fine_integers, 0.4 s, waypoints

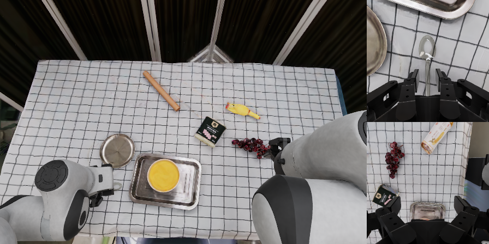R 331 -247 307, 1 2 -100, -100 0 -1, 85. L 300 254 41, 0 0 -100, -98 -22 0, 28. Camera 250 -26 858, 36 0 -93, 4 -100 2
33145,-24684,30740,-22122,22063,107,8499,29983,25441,4084,24506,-19643,-67,2784

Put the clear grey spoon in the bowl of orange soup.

33145,-24685,30740,-22122,22063,107,8500,29799,25537,2408,24682,-19508,41,2795
